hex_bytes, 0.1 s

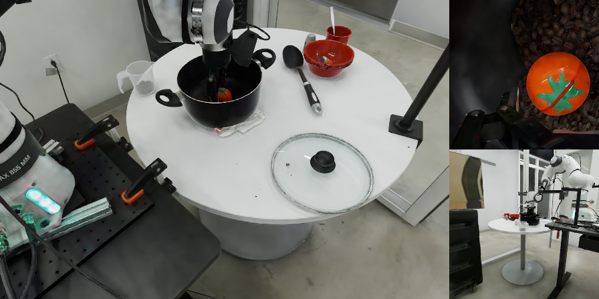R -40 531 678, -2 100 0, -24 0 -97, 80. Camera 582, -3 76 65, 100 4 0

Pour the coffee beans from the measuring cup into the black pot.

7E97F97128057FF7E716F
